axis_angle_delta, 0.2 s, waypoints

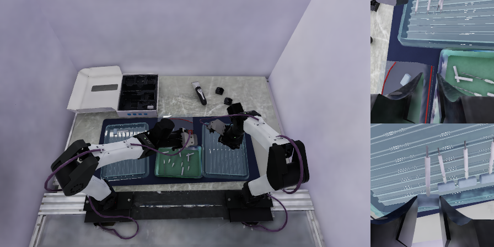R 243 -254 74, 9 16 -98, 95 -31 3, 31. L 239 -41 132, 28 -83 -49, -93 -10 -37, 19. Camera -177 2 965, 52 -3 -86, -2 -100 3

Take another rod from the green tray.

right position: -2.0 -1.8 -1.5; rotation: 0.07 0.18 0.98 16.0; gripper: 0.0
left position: -1.5 2.8 -4.7; rotation: 0.28 0.73 0.62 31.0; gripper: 2.0
